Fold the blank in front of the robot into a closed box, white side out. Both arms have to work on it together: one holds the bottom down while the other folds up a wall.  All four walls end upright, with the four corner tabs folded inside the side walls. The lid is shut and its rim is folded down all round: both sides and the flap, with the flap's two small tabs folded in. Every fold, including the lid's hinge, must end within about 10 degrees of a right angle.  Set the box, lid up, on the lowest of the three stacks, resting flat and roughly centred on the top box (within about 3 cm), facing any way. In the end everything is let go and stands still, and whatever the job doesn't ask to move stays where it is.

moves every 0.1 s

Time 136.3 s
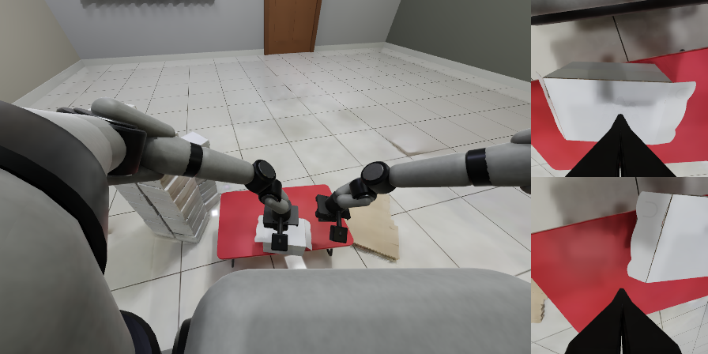C545 R550639336478597512403477507000e602529287 L516640327504600500401504512000e449534301

R499501501495501499500 L491495509500500497500
R498502500495501499500 L489497511500500497500
R497502500495501498500 L485498514501499498500
R497503499495501498500 L486498513500499498500
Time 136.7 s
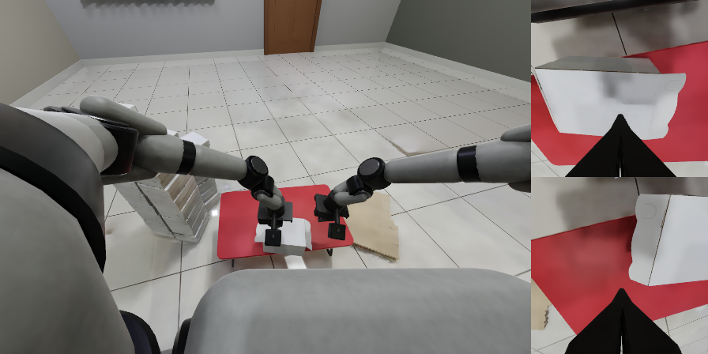C545 R549640336481598506403480510000e601530289 L512639329508600498401508512000e447534301

R496502500495501499500 L487498512500500497500
R497502500497501500500 L487498513
R498502501 L486499511500499498500
R498502500 L487498511500499497500
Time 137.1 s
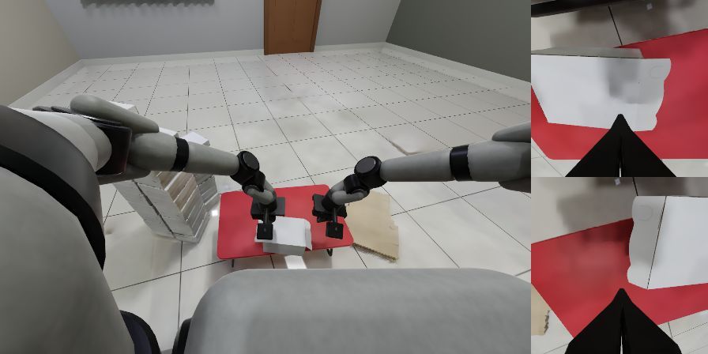C545 R549641336481598503403481512000e600531290 L508639334511599499401511512000e446533300

R498502501 L488499510
R497501501 L488500509500500498500
R498501501 L491500507
R498501502 L491499507500500498500
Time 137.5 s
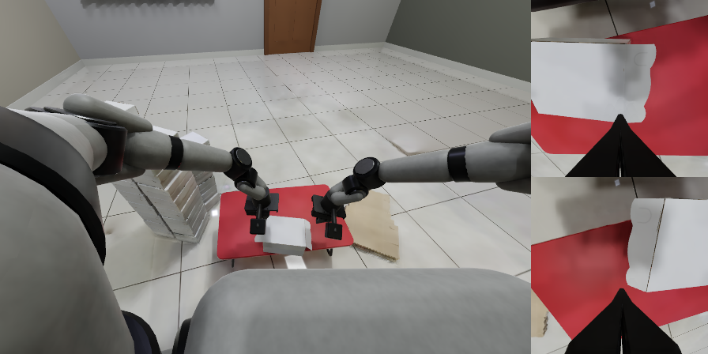C545 R548642336481598502403481512000e599532290 L504639337514599499402514512000e445533299

R498501502 L494500504
R498501502 L495502504
R499501502 L495503504499499498500
R499501502 L495503505
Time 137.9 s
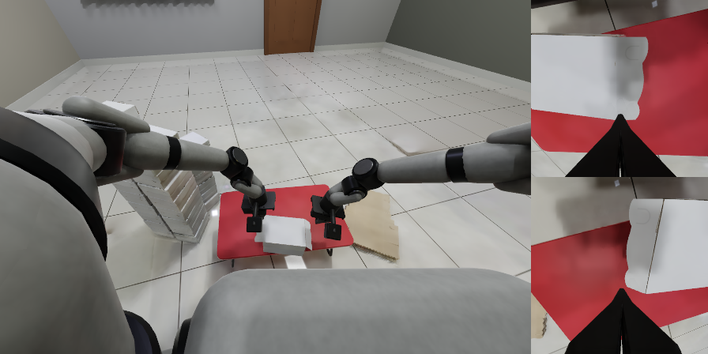C545 R547642335481598502403481512000e599533291 L502639339515599499402515511000e444534299

R499500502 L497503504
R499500503 L497503503
R499500503 L498503502500501498500
R499501502 L498503502
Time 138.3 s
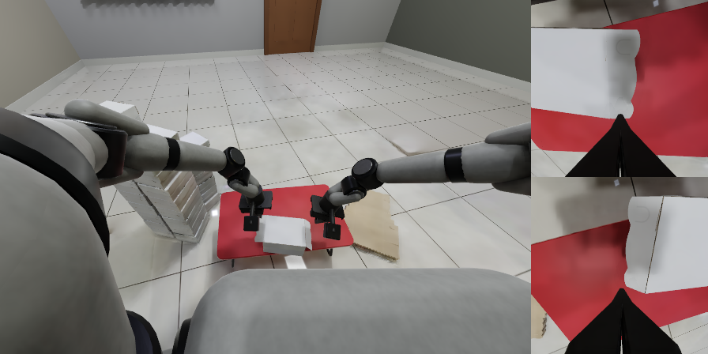C545 R547643336481598503403480512000e599533291 L500641340516599499402516511000e444535299

Re503503499 L498503502
L498502503
R500500499 L499502503500500498500
R501501498 L500502502
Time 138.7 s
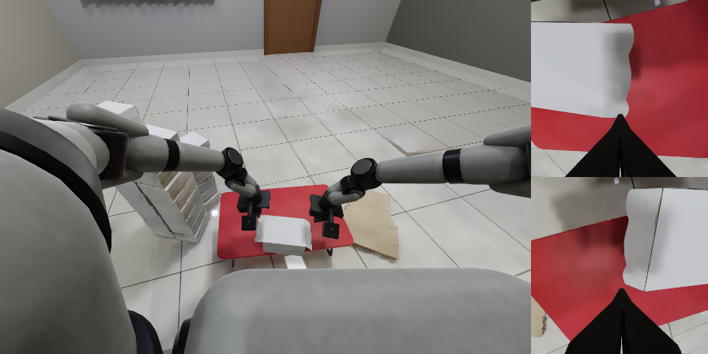C545 R547643337481598503403480512000e599534291 L498642342517598499402517511000e444536299

L499503502
R499500499 L499502503
R499501499 L500502503499500498500
L501502502
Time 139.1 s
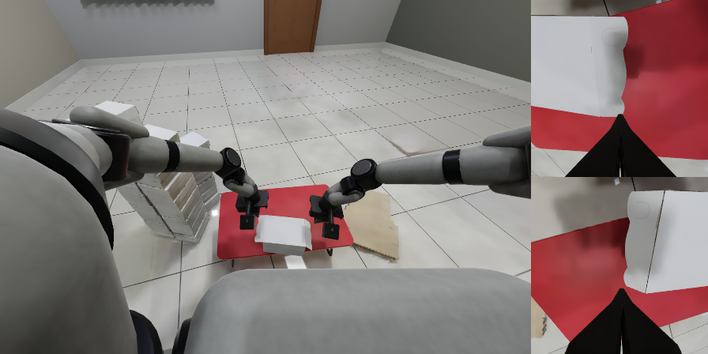C545 R547644337481598503403481512000e599534291 L497643343518598499402518511000e444537299

L501502501
L502500499
L504499499
L503499500
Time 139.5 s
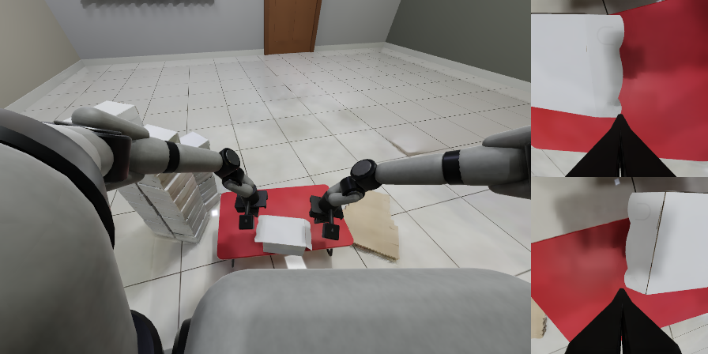C545 R547644336481598503403481512000e599534291 L497643343519598498402519510000e444537300

L503499500
L503499500
hold
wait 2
R498503500 L501505500
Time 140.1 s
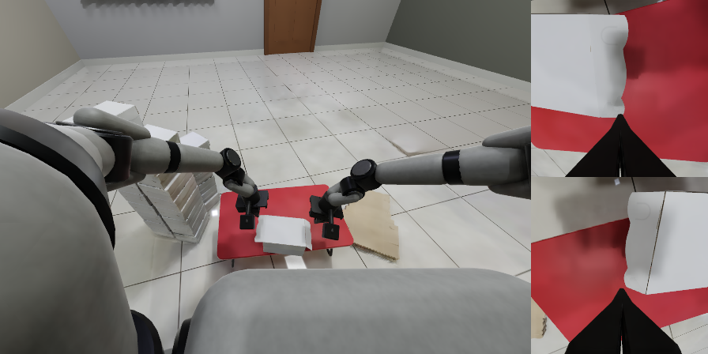C545 R547644336481598503403481512000e599535291 L497643343519598498402519511000e445538300

R495507500 L502511500
R493508499 L502512499500501500500
R494509501 L504512499
R496511502 L505512501
